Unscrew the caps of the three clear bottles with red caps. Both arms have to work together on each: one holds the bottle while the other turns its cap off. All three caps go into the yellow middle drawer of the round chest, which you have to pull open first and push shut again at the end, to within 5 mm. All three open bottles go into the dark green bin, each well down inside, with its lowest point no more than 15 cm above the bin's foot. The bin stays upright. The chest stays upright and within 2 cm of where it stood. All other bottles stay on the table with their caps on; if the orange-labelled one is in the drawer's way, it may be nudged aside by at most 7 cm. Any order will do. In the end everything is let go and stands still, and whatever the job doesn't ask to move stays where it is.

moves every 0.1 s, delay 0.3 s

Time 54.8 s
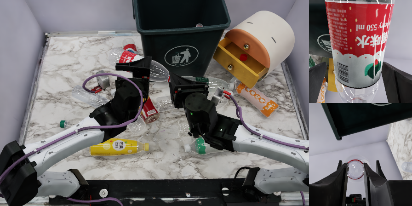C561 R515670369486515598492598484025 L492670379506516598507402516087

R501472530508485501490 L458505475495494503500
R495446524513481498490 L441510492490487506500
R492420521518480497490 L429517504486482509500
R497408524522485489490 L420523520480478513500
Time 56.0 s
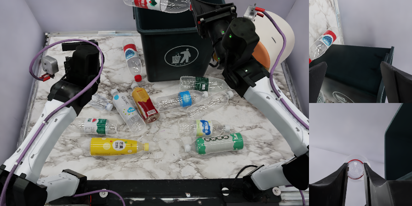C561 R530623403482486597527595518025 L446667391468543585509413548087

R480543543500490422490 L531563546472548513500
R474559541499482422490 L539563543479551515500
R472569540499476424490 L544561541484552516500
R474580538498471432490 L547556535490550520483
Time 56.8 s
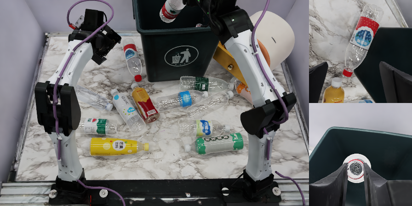C561 R524636433462512592592502538025 L456703427501577564570453554078

R509550524491493498490 L514523520503515511500
R511536517491498504490 L501518517502507506500
R510524513493501508490 L495513515502503504500
R507521513493503510490 L494507511
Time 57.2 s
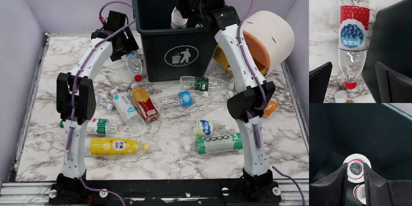C561 R523662444453534581581482555025 L472715433509578562590468528071

R506523514492504511490 L494503508
R504520514494504510490 L494500507
R503518513495503509490 L495501506
R501507509498502507490 L495501506
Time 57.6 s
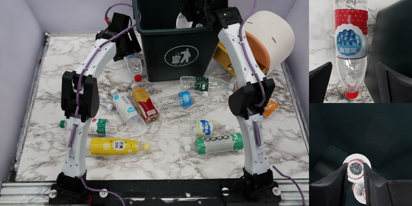C561 R529670448454539579583490554025 L473720435509578562592471524071

R497498506500500506490 L494503505
R495496504502499505521 L495503504
R495496504502499504521 L496502503
R495499502501499503519 L498500502
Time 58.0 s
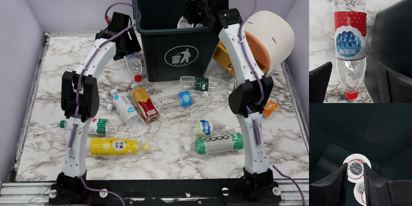C561 R531677450455542579586498550025 L472719436509578562593470524071

R496495501502499503500
R497496500
R498496501
R499498499
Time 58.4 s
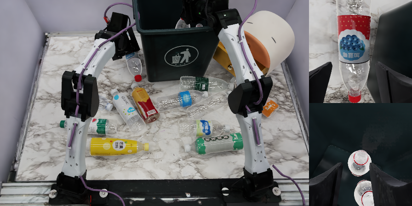C561 R531677451455541579586499550045 L471720437508578563593471524071

hold
hold
hold
hold
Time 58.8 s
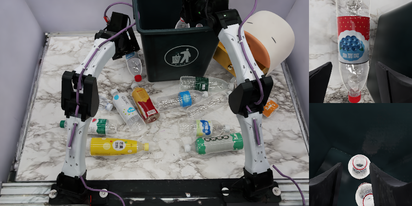C561 R530676452453539579586500551045 L471720437508577563593471524071

R501495500501500500500 L500504503
R500490501503500500500 L500508507
R500474503508500502500 L500519518502500500500
R499458504514500503500 L500529526503500501500
R501435499517499510500 L500535530
R501414491520497516500 L500534531
R505403472516494524500 L500526526
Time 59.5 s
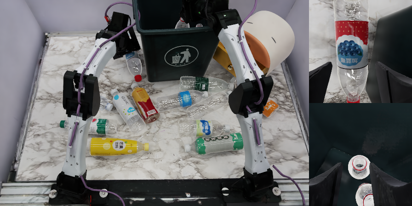C561 R530675452453538579586500551045 L472722440508577564593471523071

R509397456512491531500 L499519522
R511406437504488536500 L498514513
R510418426497485539500 L497512508
R508441418490483539526 L497511499496500501500
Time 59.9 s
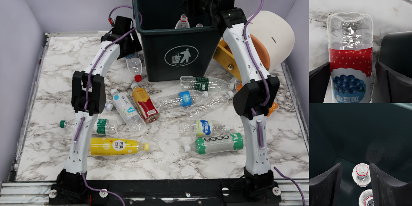C561 R530663449447526581585507553045 L473733450508575566593471522071

R506459415485481538526 L496509495496500501500
R505479413480481536519 L496507493496500501500
R505489413477481535500 L496505493496500501500
R505500414474482533500 L496506493496500501500
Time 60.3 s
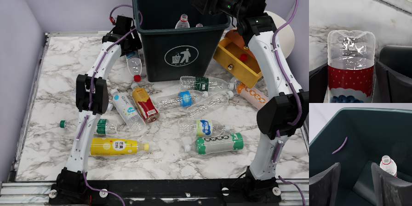C561 R536644428434510575572538558061 L473735455508573568593470522071

R504507416471482532500 L496506493496500501500
R503516420469483530500 L497505494497500501467
R502524423466484528500 L498504495497500500467
R498532428464485527500 L499503496498500500476
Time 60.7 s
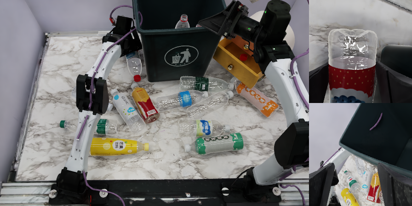C561 R539647401422504563545573551071 L473736454508574567593470522071

R495536432462486525500 L499502496498500500486
R489535443464487523500 L499497493498500500486
R484532454466488520500 L499491490498500500486
R475522473474490515500 L498477483
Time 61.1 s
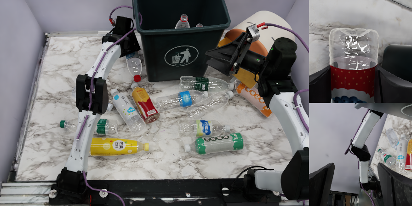C561 R540659377414502552516596524071 L472736454508574567593471522053

R467515486479492512500 L497462480
R465503500489495507500 L492446472
R468500513494499504500 L487430469503500499490
R477500520497503502500 L485414462508495497490
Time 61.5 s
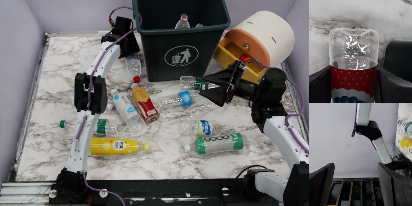C561 R535671361409501541497600491071 L471736450507577564593472523053

R482497522500505501500 L487403460513491495490
R489491519502505501500 L494403455517483493490
R493488516504505501500 L501407455522476491490
R496489514503504501500 L511415453526467487490
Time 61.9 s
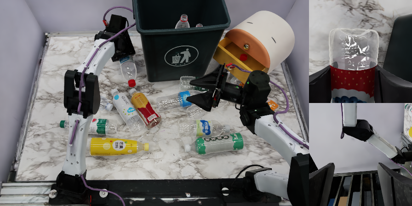C561 R526674360406501535494598481071 L466725436504581559593476527053

R497492512503503500500 L520421449530462483490
R497492511503503500500 L526424448536458476490
R497492511503502500500 L524425448541455470490
R497494509502502500500 L519429452543456463490
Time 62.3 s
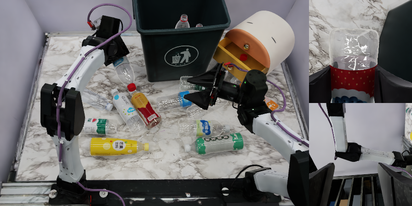C561 R525673361407501537493598481071 L464702417494573568586469541053

R498497506 L516431456544459459490
R499500502 L510440465541465459490
L507447471537471461490
L502458482529478468490
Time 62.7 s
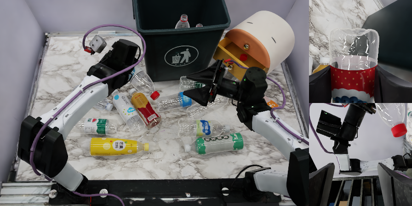C561 R524671364408500539492598483071 L473687395483554582561440552053

L500465489523483474490
L499472497516488481490
L500479501512492487490
L501483502509495491490
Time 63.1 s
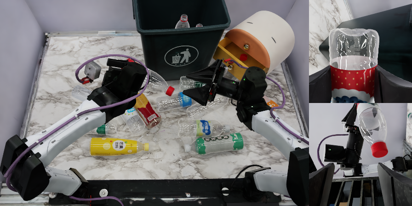C561 R524671364408500539492598483071 L476677384476536590529414542053

L502486502507496493490
L502486501506497494490
L503487501506498495490
L503488501505498495490
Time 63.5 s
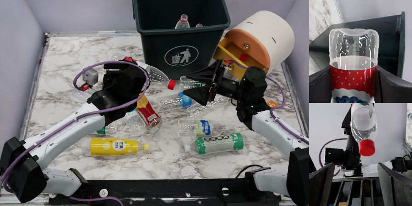C561 R524671364408500539493598483071 L475674384473531591519409537053

L502490501504499497490
L501493501502499498490
L501495501
L501496500
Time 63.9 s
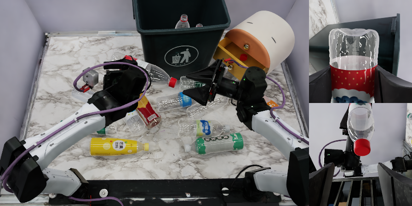C561 R524671364408500539493598484071 L476672384472529592515407534053

L501497500
L501497500
L501497500
hold
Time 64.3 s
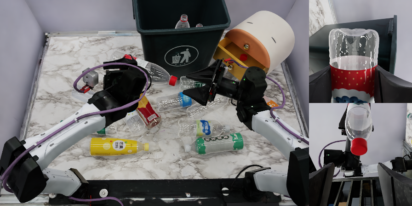C561 R524671364408500539493598484071 L476671384472528592513406532053

hold
L500504499
L500504499
L500504500
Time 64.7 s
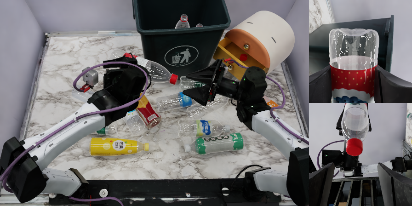C561 R524671364408500539493598483071 L476670384472527592512406531053

L500503500
L500503500
L500502500
R496499502 L500502500
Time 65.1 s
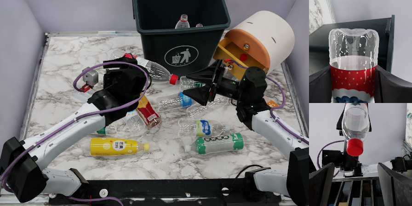C561 R524672364408500539493598483071 L476670384472527592513406532053

R491499504 L500502500
R485498506
R482499509500501501500
R482499512
R482499513501503501500
R486496513502503502500
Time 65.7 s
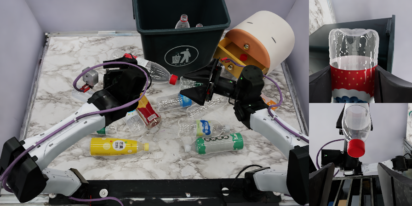C561 R521671364407500537493598483071 L476670384472528592513406532053

R489495511502504502500
R494495510502504502484
R496495508502504502484
R498495507502503502460
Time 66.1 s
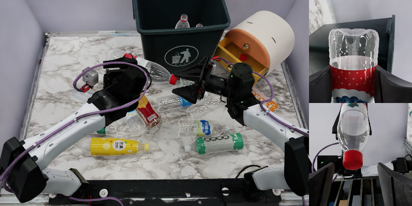C561 R515672366407501536494598482071 L476670384472528592513406532053

R499496506501503502460
R500496505501502502466
R501497505501502501485
R501497505501502501485
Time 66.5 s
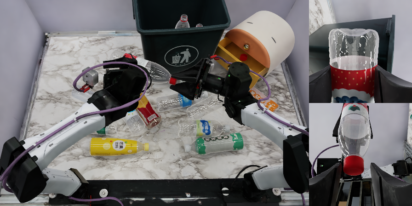C561 R513671367407500537493598483039 L476670384472528592513406532053

R500497505501502501485
R501497505
R501497504
R500497502509502498490
R500497500518502494490
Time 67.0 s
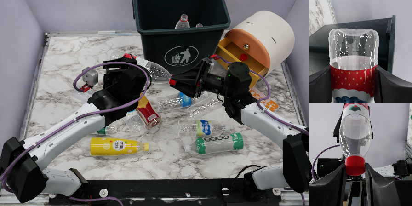C561 R513671367407500537493598483029 L476670384472528592514406532053

R500496500537503486490
R500495500554503479490
R501494498566504474490 L502501500
R501494497573504472490 L503502500
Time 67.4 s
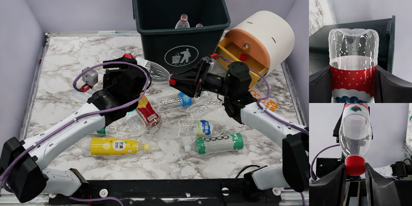C561 R513671368407499537495599489029 L476670384471527592513406532053

R501495495575503470490 L503502500
R501495495576503469490 L503502500
R501495495576502469490 L502502499
R501496494576502469490 L502502499
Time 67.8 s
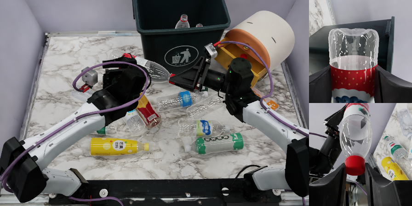C561 R513670368408499538516590541029 L475670384471527592513406532053

R501497493575501469490 L501502499
R502498493575501468490 L501502499
R503499492576501468490 L503502499
R504502491576501468490 L504503499
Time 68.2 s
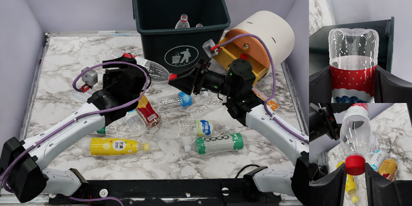C561 R513669368408499539536537586029 L475670384470527592512406532053

R504503491566500473490 L504504499498503501490
R504504493555500477490 L503504499499502501490
R508503493537499485490 L502503499
R512502492523500491490
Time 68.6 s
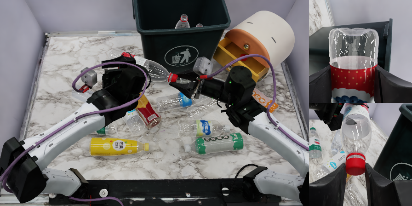C561 R513667367408499539537466586029 L475669385470526592511406531053

R517500490514500495490
R521500488509499498490 L498498500
R520501489505499498490 L495499501
R518504490503499498490 L492500501499497503490
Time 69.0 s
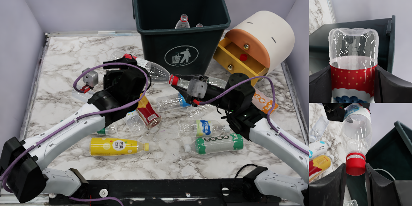C561 R514668365408500538529434570029 L476671384473527592512406532053

R511506491502498498490 L491500501499497503490
R505513490499497497490 L492498502501497501490
R502518491497496497490 L494495502502497499490
R501519492496497497490 L496494502502497498490
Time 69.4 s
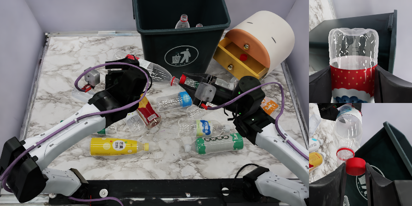C561 R520664364409496541531429563029 L478671384475529593514407533053

R502519492496497497490 L496494502503497498490
R501518492496497497490 L496494502503497498490
R501516493497497497490 L496494502502497498490
R501510495498498498490 L497495502502498498490
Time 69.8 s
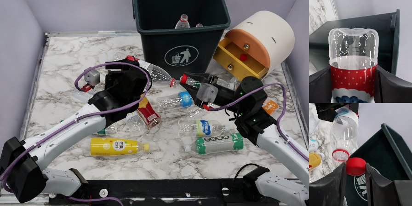C561 R520664364409496540531428563029 L478672383475529592516407534053

R500506498 L498495502502499497490
R500503499 L500496501
L501496501
L501497500
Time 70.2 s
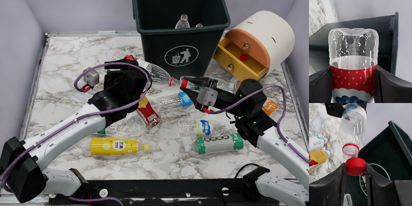C561 R521668362408498538528429565029 L477672384473528592515407533053

L501497500
L501498500
hold
hold
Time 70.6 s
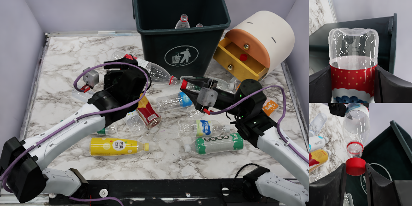C561 R521668362407499538528430565029 L476671384473528592514406532053

hold
R502500504497502500490
R504501507494504500490
R510502516485509501490
R516502524477514503490
R526501536466524506490
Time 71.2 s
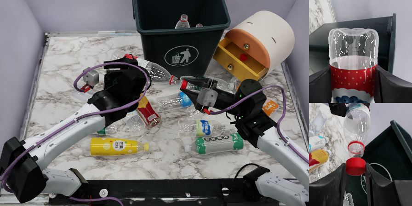C561 R521668362407499538527430566029 L476671384473528592513406532053

R532502543458531508490
R540507545453537511490
R545511545450541512490
R551516542451545514490
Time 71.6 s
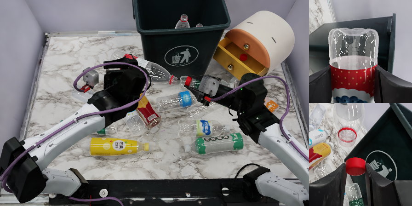C561 R526670368413507549537444574029 L476671384473527592513406532053

R554517539452548514490
R557518534456551515490
R560517531459553514490
R563517528464555514490
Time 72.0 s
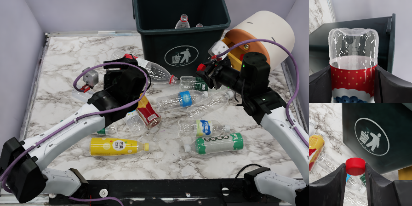C561 R538672382434526571568481570029 L476670384473527592513406532053

R566517526468557513490
R569518523472559511490
R571519522475561509490
R573521521480561507490
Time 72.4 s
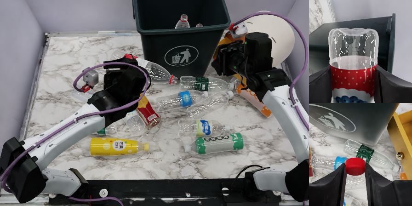C561 R555677392467550580594511531029 L476671384473527592513406532053

R575524520483561504490
R569529516488554501490
R561531515492547499490
R543530511496532498490
